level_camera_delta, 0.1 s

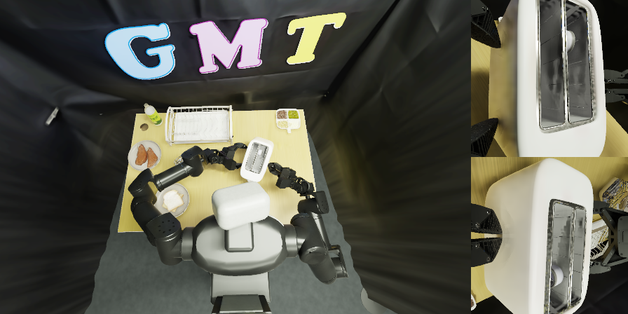R 185 1118 350, -55 55 63, 28 -59 76, 3. L 56 1125 406, 78 60 20, -27 60 -75, 92. Camera 1287, -1 94 34, 100 1 0

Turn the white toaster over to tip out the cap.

R474485503519490498501 L509484479515499490499
